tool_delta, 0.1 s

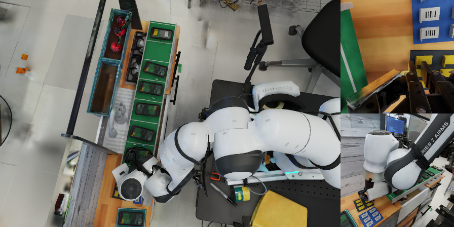R -185 1260 -7, -16 99 4, -22 1 -98, 15. Camera 1291, 0 97 25, 100 0 0

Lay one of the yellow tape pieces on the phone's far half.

R505501511500500499499
